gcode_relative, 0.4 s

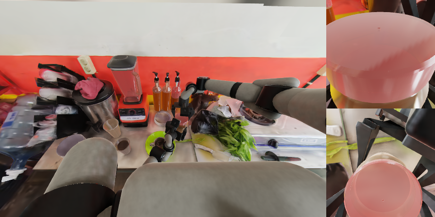R 455 -59 153, -34 3 -94, 12 99 -1, 79. L 449 -56 94, 79 -58 -19, -59 -81 1, 84. Base. Camera 66 60 636, 70 -1 -71, -1 -100 1

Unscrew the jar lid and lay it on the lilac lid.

T1 G91 G1 X-3.5 Y9.0 Z18.8 A1.3 B0.7 C0.0 S37.8
T2 G91 G1 X0.0 Y0.0 Z0.0 A0.0 B0.0 C0.0 S42.3
